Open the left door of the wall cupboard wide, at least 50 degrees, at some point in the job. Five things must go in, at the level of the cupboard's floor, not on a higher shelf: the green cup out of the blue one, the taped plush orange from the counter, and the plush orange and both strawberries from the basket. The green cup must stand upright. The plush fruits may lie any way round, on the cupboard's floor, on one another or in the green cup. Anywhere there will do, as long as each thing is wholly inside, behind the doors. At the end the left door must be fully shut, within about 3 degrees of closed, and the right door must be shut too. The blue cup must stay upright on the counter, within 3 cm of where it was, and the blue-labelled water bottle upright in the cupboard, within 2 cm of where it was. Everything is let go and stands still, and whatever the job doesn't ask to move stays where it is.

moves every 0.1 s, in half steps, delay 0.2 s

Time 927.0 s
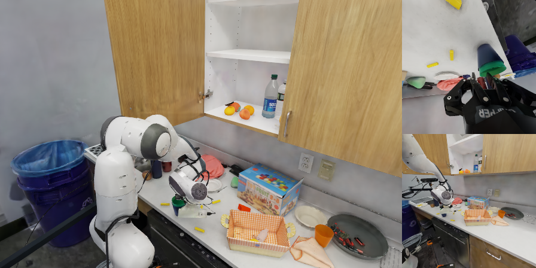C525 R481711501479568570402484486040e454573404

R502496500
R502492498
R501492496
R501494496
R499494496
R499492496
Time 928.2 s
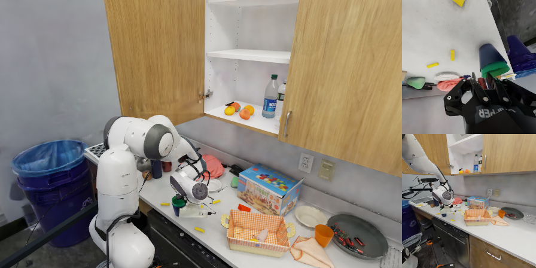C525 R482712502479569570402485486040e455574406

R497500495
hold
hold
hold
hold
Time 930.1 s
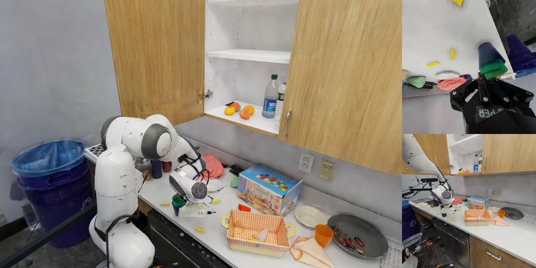C525 R482709502479568570402485486003e453573404

R491398488
R491404486
R491414486
R491446486
R493476487
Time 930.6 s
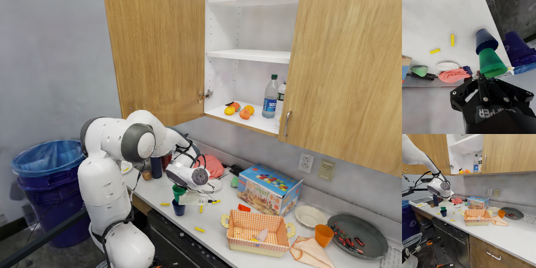C525 R483692503480568571402485487003e444569393

R495498489496496501497
R496508491494496501497
R499510494494496501497
R501508496494496499497
R503506497
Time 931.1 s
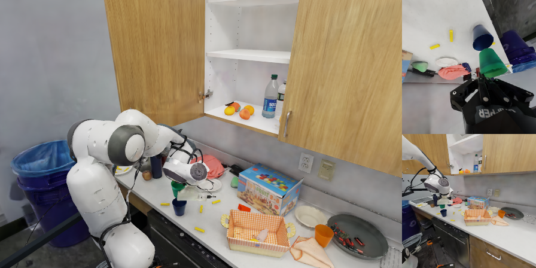C525 R482686502480567571402485486003e439568387

R504504499
R504502501
R504502501
R504502501
R503502503
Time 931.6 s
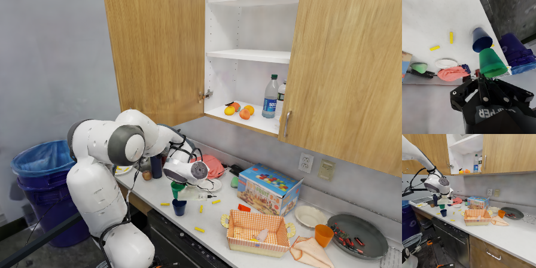C525 R481687501479569569402485485003e439568387

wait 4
R503500503
R503500503
R503500503
hold
hold
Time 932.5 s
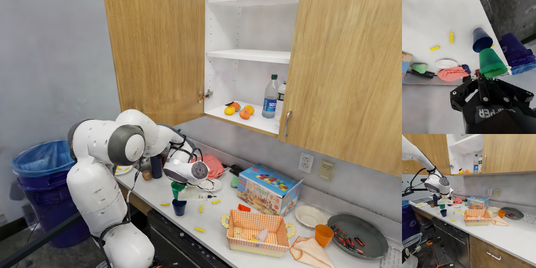C525 R482687501479569569402485485003e439568388

hold
hold
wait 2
R516478500500508500497
R533456503500516500497
R560420503502530500497
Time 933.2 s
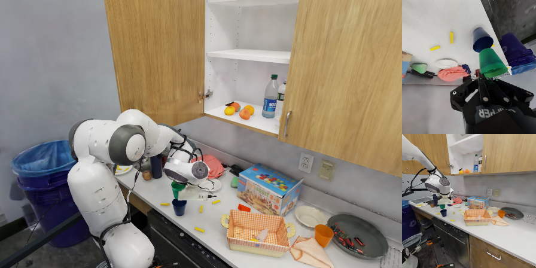C525 R482687501479569569402484485003e439568388

R580390503502538498497
R573388498503536497497
R560396493503532497497
R546412488503528497497
R542424487502526498497
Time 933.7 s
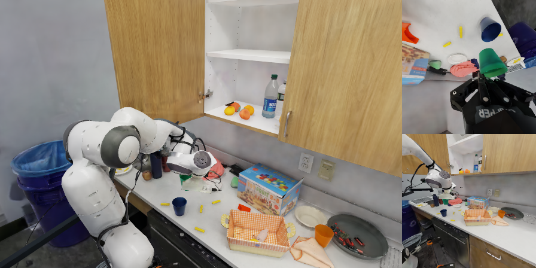C525 R494674504490569572401483503003e437568385

R540428487502524498497
R540428487502522498497
R540428487502522498497
R540426487502522498497
R553406482502528498497
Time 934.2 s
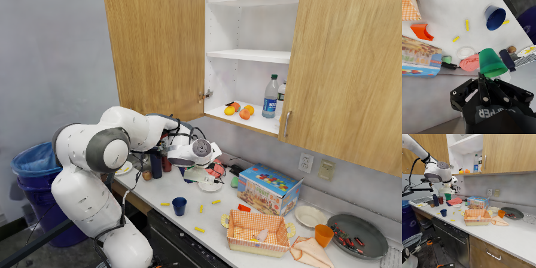C525 R504661503501569572403484518003e431568380

R567386477502534498497
R576368471503536497497
R577360469503536497497
R571360462504532499497
R569362458502530500497
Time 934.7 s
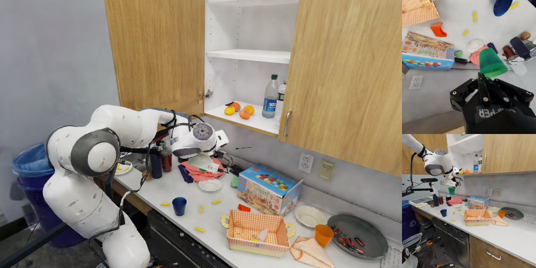C525 R517643500516570570408485536003e426569378

R568364456502530500497
R568364454502530500497
R566366455502528500497
R566366455502528500497
R566366457502526502497
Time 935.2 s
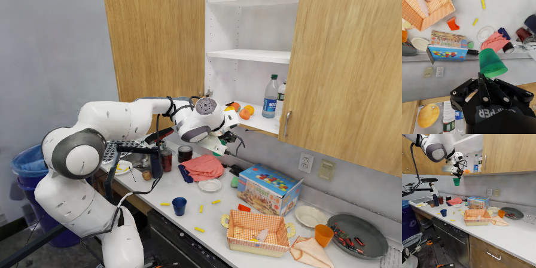C525 R533618492531569565418485555003e420570379

R569364458502526502497
R575368469502526502497
R584372479502526500497
R586392501502522502497
R590412519502518502497
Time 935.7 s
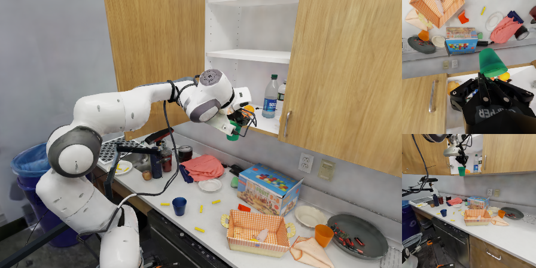C525 R547593482543569558429486569003e421570383

R589438540503512503497
R588456554503508503497
R581476570
R575488578
R570498583
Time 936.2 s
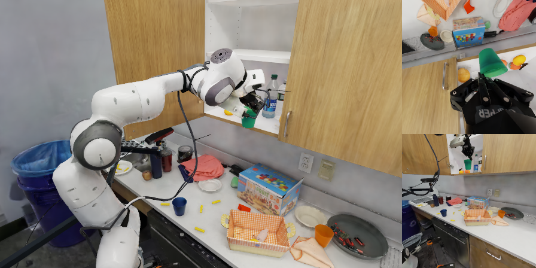C525 R563581484550569552439486578003e433569388

R566500584
R548494567506498499497
R542496560506498499497
R534496554506498499497
R528498553506496499497
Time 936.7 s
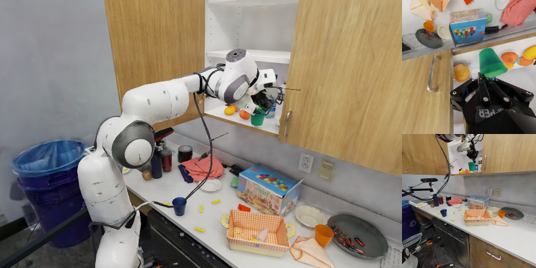C525 R575583495550570551440486578003e450570393

R521496551506496499497
R516500546503496497497
R511502541
R507504539504496499497
R502504538506496499497
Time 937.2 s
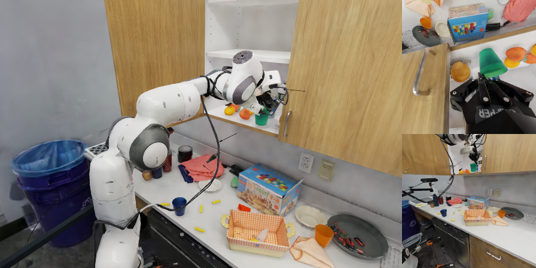C525 R581585499550570551440486579003e458572394

R502504538506496499497
R502504536
R500502535
R497502533
R496502530
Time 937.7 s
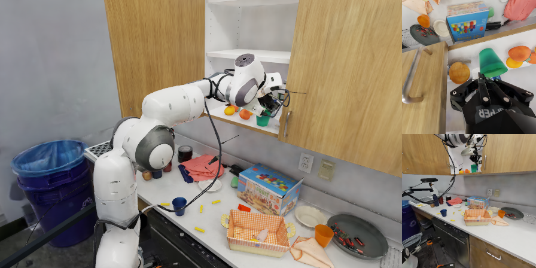C525 R583587502550570552440485578003e461572395

R494502528
R494502528
R493502526
R493502526
R493502524
R495502515
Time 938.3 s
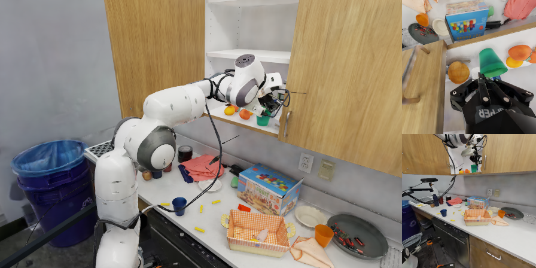C525 R583587503550569552439485578003e462573395

R497502507
hold
hold
hold
R502500498498502500525
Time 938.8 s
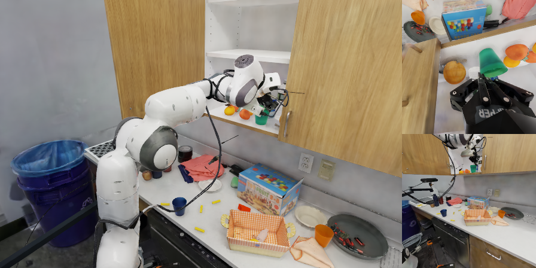C525 R582587506549568554438484577003e463573396

R502500498498502500525
R502500498498500500525
R499496496500500500512
R489472480
R479452468
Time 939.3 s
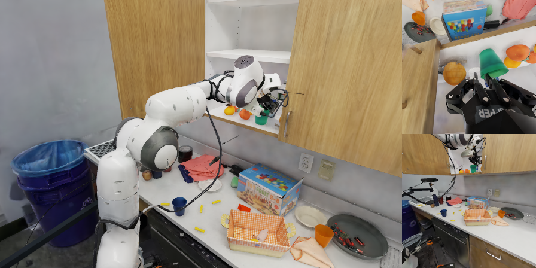C525 R582588506549569553439484577028e463573396

R460446447
R440446433
R425460422
R417478414
R413496411
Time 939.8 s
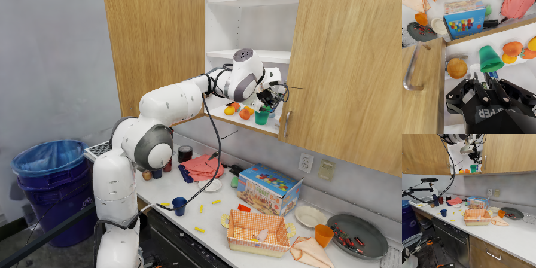C525 R580580501549568554439483577028e459572395

R412504409
R409508412
R405508414
R399510424495500497472
R396510429495500497472
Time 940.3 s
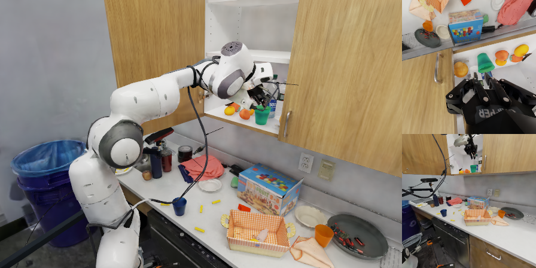C525 R567575489549569554439483577028e442569390

R392510438497500497473
R389510445497498497491
R388512449
R389512451
R390512455500498498500
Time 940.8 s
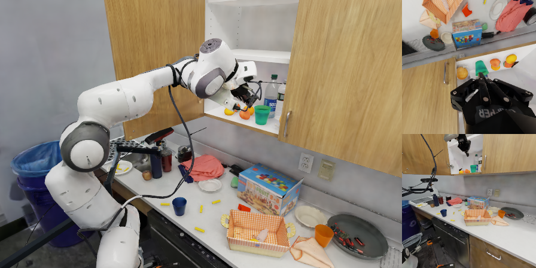C525 R551574479550569551440486578000e424570386

R388512457499498496500
R389514461
R389514461500498498500
R389514463500500498500
R391514463
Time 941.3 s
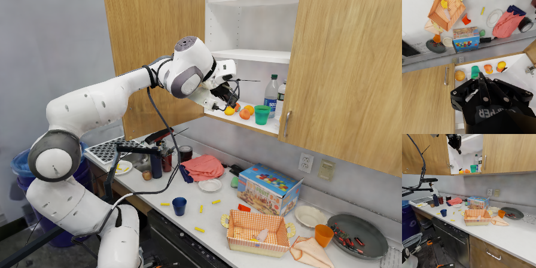C525 R534572474551570550439489578000e408575381

R392514465
R392514465502502500500
R392516465
R392516467502502498500
R394516466
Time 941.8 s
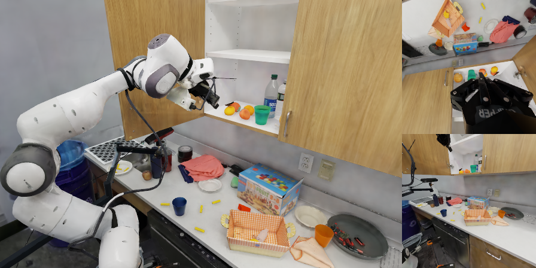C525 R516571469552570548439491579000e395582377

R394516466500500498500
R396518466
R398518467
R400518467500502498500
R402518466
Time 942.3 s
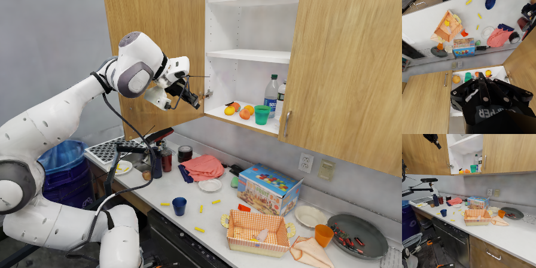C525 R497570464553571548439493579000e384591372

R402518466
R404518466499504496500
R404520466
R406520465
R409518467497502495500
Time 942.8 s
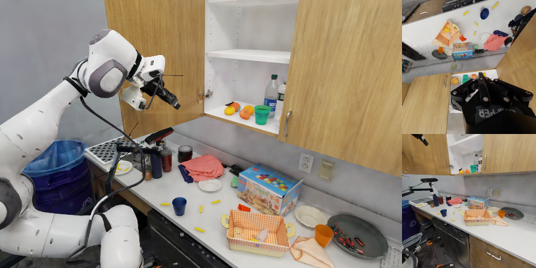C525 R479568459553571547439493579000e376600367

R409518469497502495500
R409514469497504495500
R408512471495504495500
R408510473495504495500
R407510478495504495500
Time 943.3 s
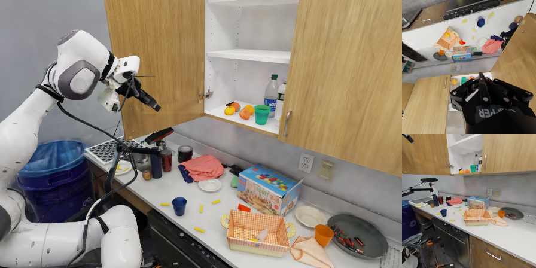C525 R461568454554571546439495579000e371609362

R408510483495504495500
R409512487495504495500
R408512494495506495500
R408512500495508495500
R408510508497510495500
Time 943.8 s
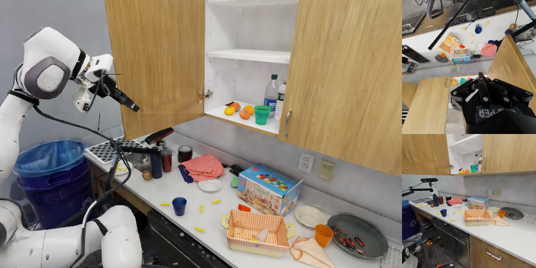C525 R443567449554571545440496580000e369615359

R409510516497512495500e490516508
R412510528495512495500e492508518
R416512537495514495500
R423510548495516497500
R429508561495518497500
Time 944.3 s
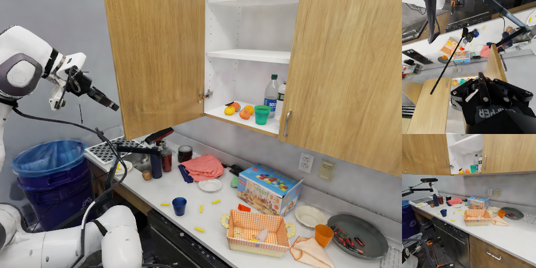C525 R425566450558570541444498583000e367617360

R441504575496520499500
R447502585494522499500
R456502596494522501500
R459502603495522503500
R478504611497522505500
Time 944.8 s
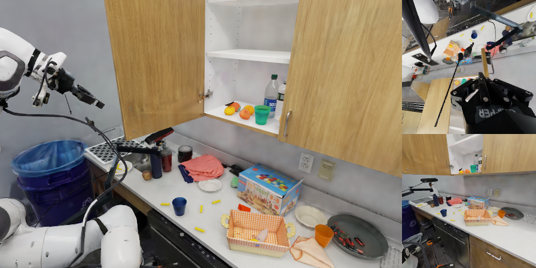C525 R410566458564569534454499589000e367615368

R495506616497522505500
R525508611495522505500
R543510603495520505500
R540512577495512505500
R543514564497508505500
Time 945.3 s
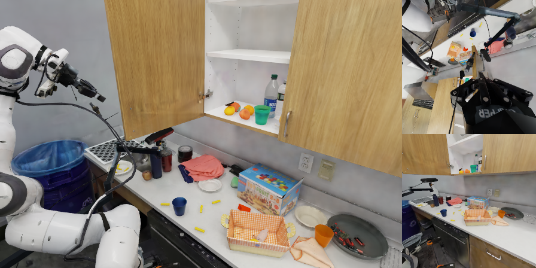C525 R407565474569569523469499595000e369609385

R539518555497506507500
R536522551497506507500
R531522548497504505500
R531522548497504505500
R529520547
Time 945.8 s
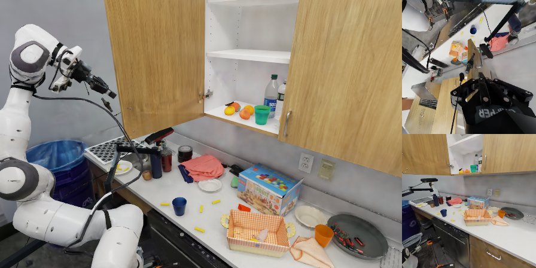C525 R415564481570569517477499597000e372605394

R526520545497502503500
R526520543
R524520542498502502500
R526520541
R526520541
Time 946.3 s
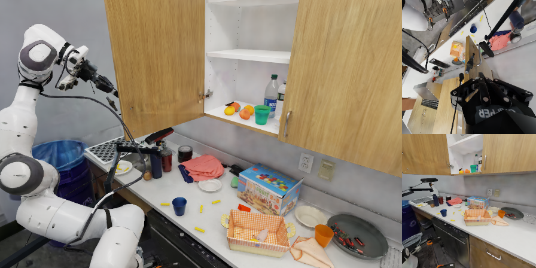C525 R419564484570570515480500598000e374604397

R523520540
R518520537
R514520534
R511520532
R511520532
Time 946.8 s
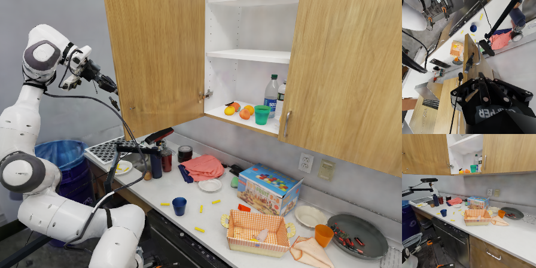C525 R421564486571569514481500598000e375603399

R512518528
R510514518
R506508507
hold
R497502497
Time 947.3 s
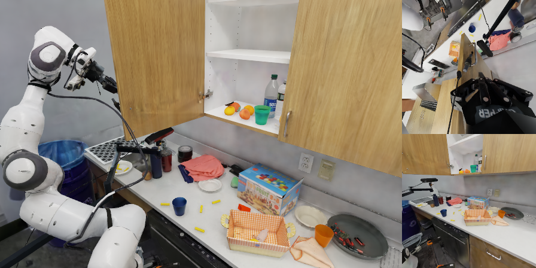C525 R422566490570570514481500598000e375604401

R497500495
R497500495
R497500495
R497500495
R499500494
R501500496
R503502495
R503502497
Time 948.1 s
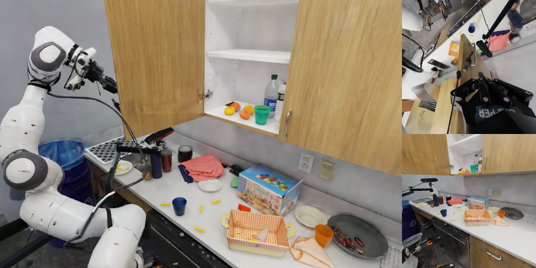C525 R422566490569571514480500598000e375604401

R503504497
R503502497
hold
hold
hold
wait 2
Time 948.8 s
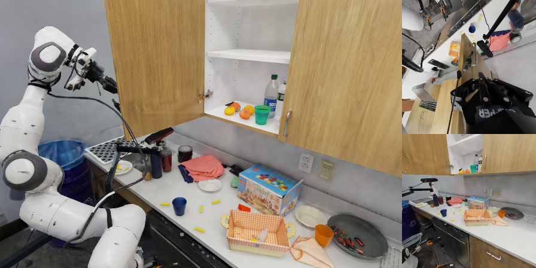C525 R422566490569571514480500598000e375604401

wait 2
R513500487
R526500472
R543502456
R553504443500498500500
R559504434498496500500
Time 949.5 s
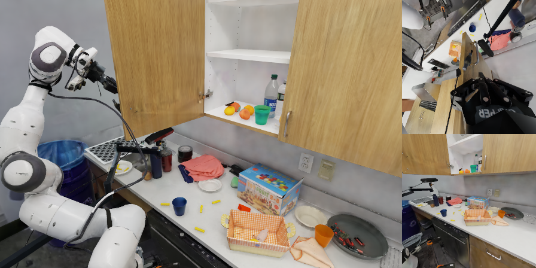C525 R424566488569571515480500598000e374605400

R568506428498496498500
R574506426497496497500
R575508430497496497500
R576510434497496497500
R576510438497496497500
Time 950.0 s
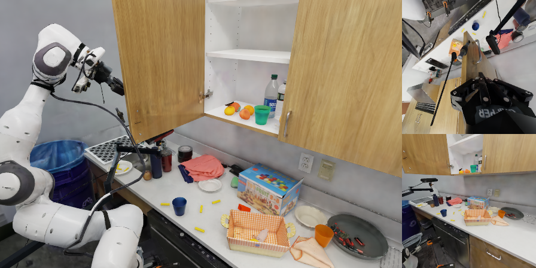C525 R435565477567571519475498597000e371607392

R577510442495496495500
R578510446495496495500
R579508452495496495500
R580508454495496497500
R581506458495496497500
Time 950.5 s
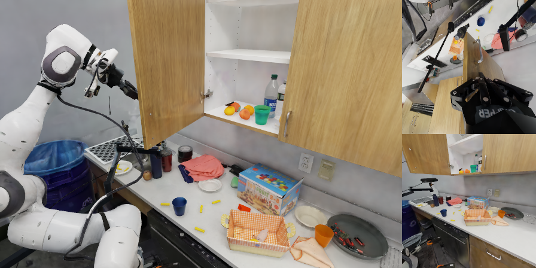C525 R450565465566571523470498595000e369609384

R582506461495496497500
R581504466493496497500
R581504470493496497500
R583502476493494497500
R586500483493494497500
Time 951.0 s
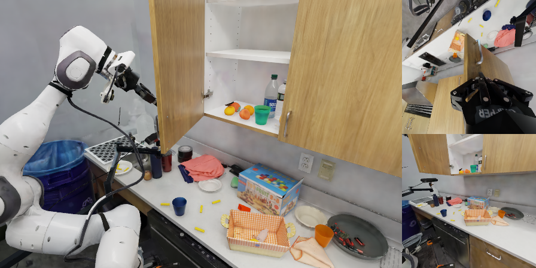C525 R466566456566571527465497594000e369608380

R588500489494494499500
R591498494492492502500
R592496498492492502500
R595494504492492502500
R596494507492492502500
